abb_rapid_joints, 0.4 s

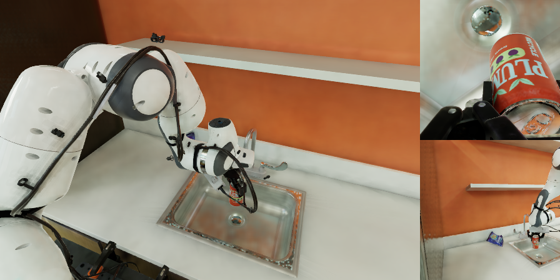R joints -15 35 -5 -120 -14 168 32, 595 -207 26, 18 -16 -97, 63 78 -1, 57. Camera -71 -377 731, 76 32 -56, 39 -92 0
MoveAbsJ [-14.9,34.5,-4.7,-120.2,-14.3,168.0,31.8], vmax, fine, tool0;
g_MoveTo 57.4;

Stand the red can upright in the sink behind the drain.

MoveAbsJ [-14.3,42.6,-5.6,-114.6,-12.9,170.4,34.3], vmax, fine, tool0;
g_MoveTo 17.3;
